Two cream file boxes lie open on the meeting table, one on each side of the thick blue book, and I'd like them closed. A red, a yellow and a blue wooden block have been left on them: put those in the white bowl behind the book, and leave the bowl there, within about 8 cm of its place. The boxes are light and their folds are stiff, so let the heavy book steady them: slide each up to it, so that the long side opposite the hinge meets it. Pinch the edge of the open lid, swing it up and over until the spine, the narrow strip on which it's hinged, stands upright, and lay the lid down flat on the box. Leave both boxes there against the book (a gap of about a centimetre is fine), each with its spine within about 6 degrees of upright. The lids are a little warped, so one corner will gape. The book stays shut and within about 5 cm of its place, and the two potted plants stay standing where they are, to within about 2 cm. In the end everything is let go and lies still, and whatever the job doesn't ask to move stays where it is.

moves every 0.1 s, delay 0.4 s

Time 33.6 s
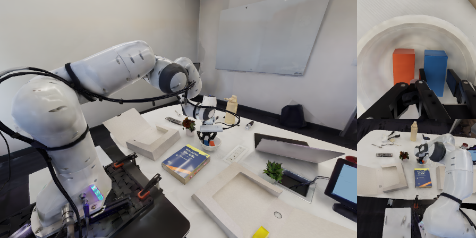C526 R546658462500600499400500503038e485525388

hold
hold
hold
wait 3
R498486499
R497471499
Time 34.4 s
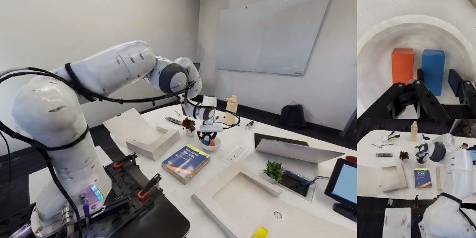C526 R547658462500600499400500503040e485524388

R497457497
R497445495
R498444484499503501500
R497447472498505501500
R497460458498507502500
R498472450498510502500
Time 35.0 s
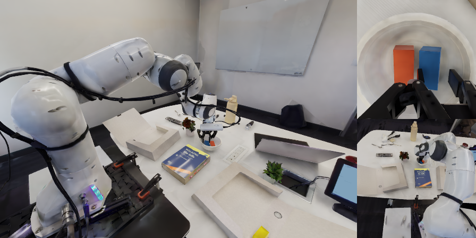C526 R547654463501600501400501503040e485521387

R499482446498511501500
R500488446498512500500
R501490446499513499500
R501489448499513499500
R502488448499513499505
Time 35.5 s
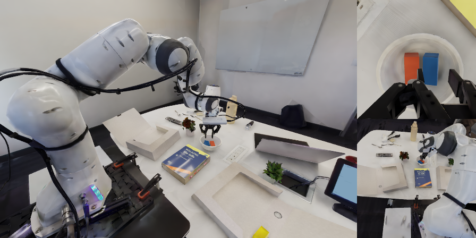C526 R549641454500600500400500507040e486507381

R503487449499513499505
R504486449499513499505
R504487450499514499500
R504487450499514499500
R504488451499513499500
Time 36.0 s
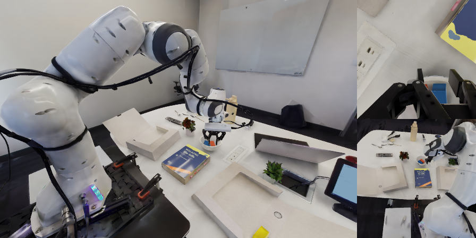C526 R552641435501600499402501519043e487500374

R504488451499513499500
R505488451499513499500
R505488451500514499500
R505488452500514498500
R505488452500514498500
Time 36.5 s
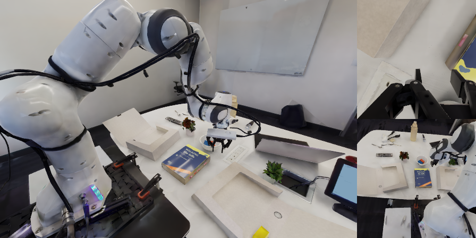C526 R555641417501600498405502531046e488495368

R505488452499513499500
R506488453499513499505
R507488453500513499505
R507489454500514498505
R507489453500514498500
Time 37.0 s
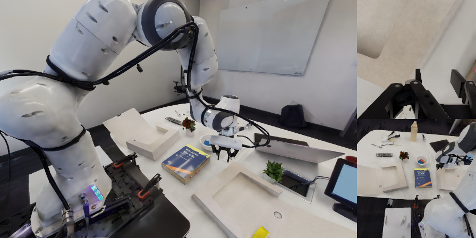C526 R558641399502600497410503543046e488491361

R506489453500513498500
R506489454500513499500
R507489454500513499500
R507489454500513499500
R508489454499513499500
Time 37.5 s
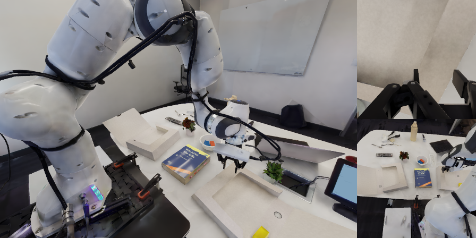C526 R562641381503600496416505555052e489489355

R508490454499512498500
R508490455500512498500
R508490455500512498500
R508490454500512499505
R509490454500512499505
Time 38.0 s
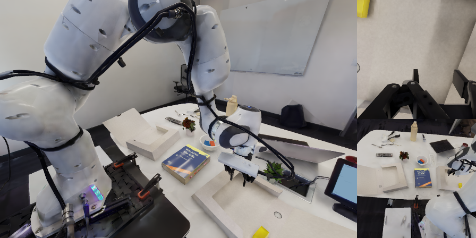C526 R565640363503600495424506565052e490488348

R510493455500511499505
R511496455500511498500
R513504458500509498500
R514512461500508499500
R513513473500506499500
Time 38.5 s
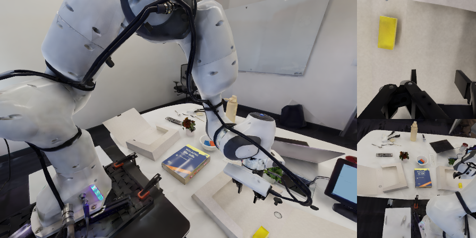C526 R567640345504600494434507575057e491488342

R513519480500504499500
R514521486500503499500
R514521488
R513517490
R513515491
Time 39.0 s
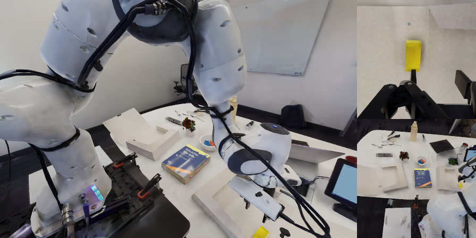C526 R568642330504600493442508581058e492490336

R512513492
R512511493
R512510494
R512509494
R511509495
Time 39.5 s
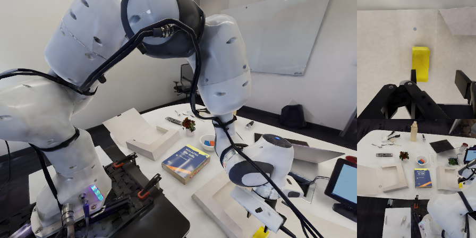C526 R569649327503600493443508582058e495495334

R511509495
R510508495
R510505496
R510503496
R510501497
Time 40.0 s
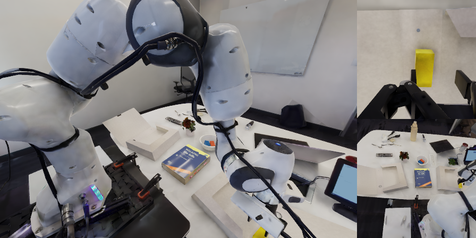C526 R570653326503600493443508582058e496499333

R510500497
R509499497
R509500498
R507500498
R505501498
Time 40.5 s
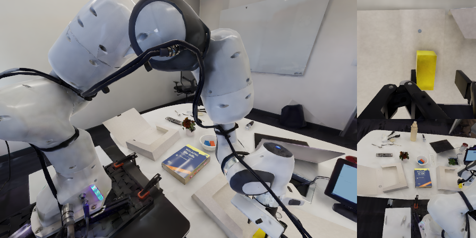C526 R570654325503600493443508582058e497500333

R502501499
hold
hold
hold
hold
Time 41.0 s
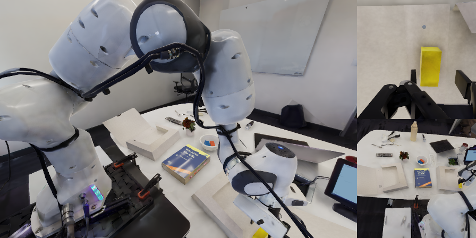C526 R572654325505600493444508582058e497501333

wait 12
R500506499
R501513497
R501518497
R502522496
R504521497
R506519497
R507514498
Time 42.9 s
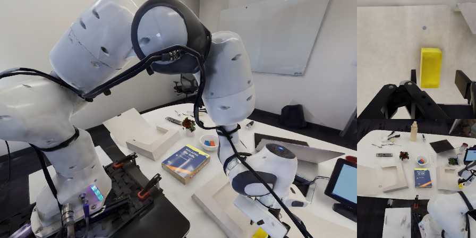C526 R572655324504600493444508582058e498502333

R507510499
R506507499
R506506499
R505505499
R504504499
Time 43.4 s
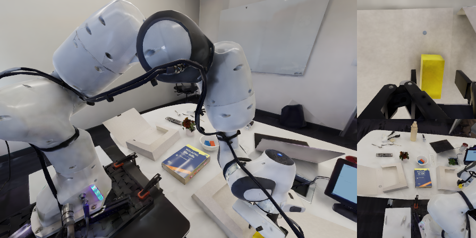C526 R571660324503600493444508582058e499506333

R502503500
hold
R500500501501501499460
R500499502501501499460
R500499502501501500460
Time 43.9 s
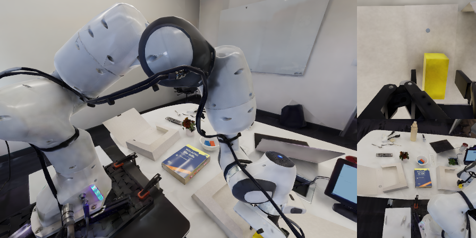C526 R573661323504600493444508582058e500507333

R499499502501500500460
R498499501500500500463
R498499501500500500471
R498499501500500500471
R498499501500500500471
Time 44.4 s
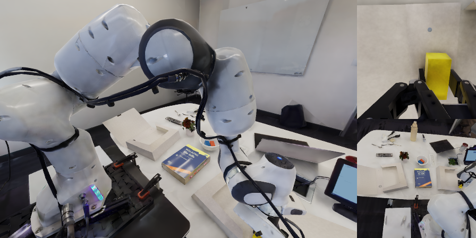C526 R573662323505600493444508583033e500508332

R498499501
R498499501
R498499500
R498499500
R498499500
R498499500
R498499500
R498499500
R497485503
R496471505
R496458510
R496449514500499501490
R494449522499498502490
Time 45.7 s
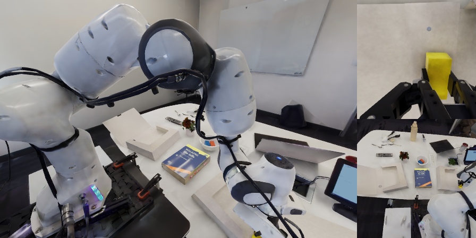C526 R573662323505600493444508583029e499507332

R491452527499497503490
R489460534499495503490
R488468539499494503490
R488478541499493503490
R489485542499493503490
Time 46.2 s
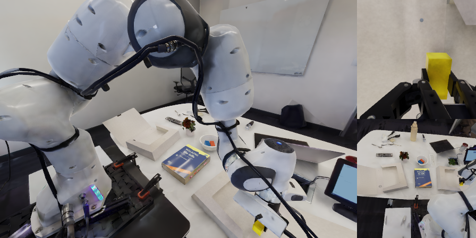C526 R573648329506600494442508581029e496497335

R491490542499492502490
R493493542498492502490
R494494542498492502490
R495494542498492502490
R496494542498492502490
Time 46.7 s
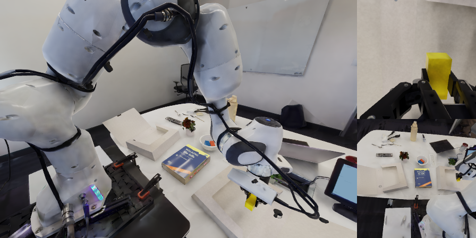C526 R570641344506600496435507576029e492490341

R496494541498492502490
R497494541498492502490
R499494541497492502490
R500495542497491502490
R502495543497491502490
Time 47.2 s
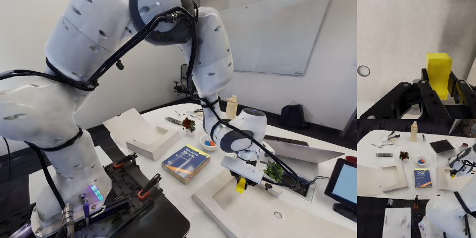C526 R567641362505600498426505567029e491489347

R503496543498492501490
R504497543498492501490
R504499542497492501490
R504501543497491501490
R505503544497491501490
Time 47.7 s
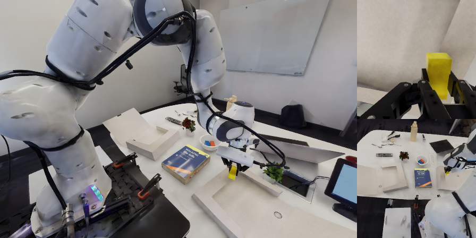C526 R564640380504600499418504557029e489489354

R506505545497491501490
R506505545498491501490
R507506544498491501490
R507506544498491501490
R508506544497491501490
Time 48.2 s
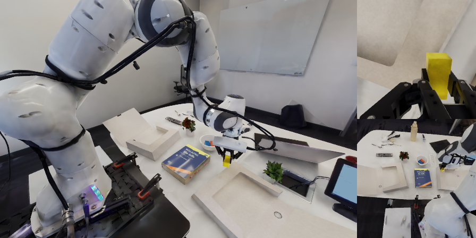C526 R561638397503600500411503546029e488490360

R508505545497490501490
R508505546497490501490
R508505547498489500490
R508506546498489500490
R508507546498489500490
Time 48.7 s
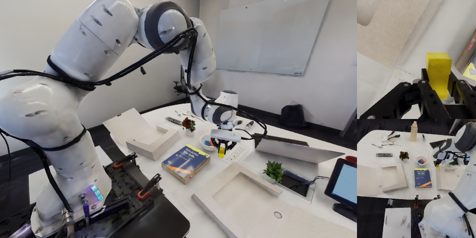C526 R559638414502600500407502536029e488493366

R508507546497490500490
R508506547497490500490
R508506547497490500490
R509506548498489500490
R509507547498489500490
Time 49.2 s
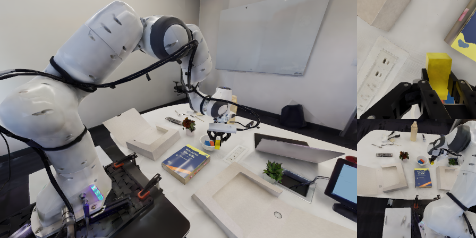C526 R557638432501600501403501524029e487498372

R509511546498490500490
R510515544498491500490
R511515532497493499490
R512522523497495499490
R512526515497496499490
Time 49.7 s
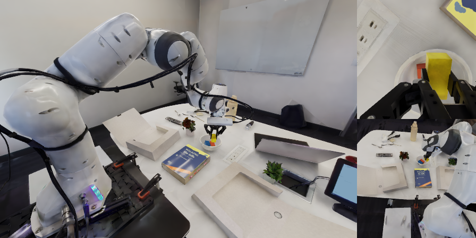C526 R555638450499600502401499512029e487505379

R513528510498497499490
R512523507498498499490
R512520504498499499490
R511517503497499498490
R510515503497499498490
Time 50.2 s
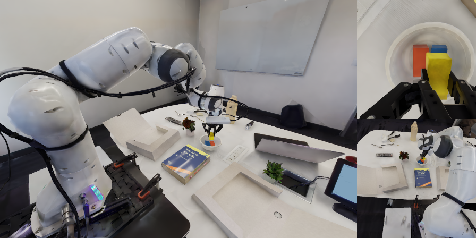C526 R554643460498600502400498505029e486515384

R509514502497499498490
R509513501497499498490
R509513500497499498490
R510513500497499498490
R510512500497499498490
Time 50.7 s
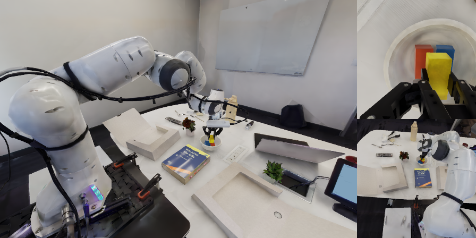C526 R555649461498600502400498504029e487522385

R510509500497499498490
R509507500497499498490
R509505500497499498490
R509504499497499498490
R509503499497499498490
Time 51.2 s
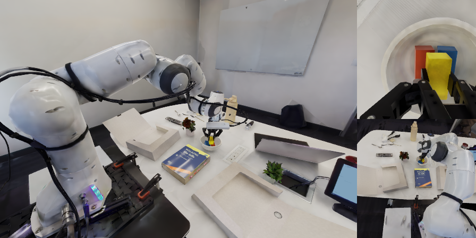C526 R555652462498600502400498504029e487525386

R508503499497499498490
R508503500498499498490
R508501501
R507499501
R505498501
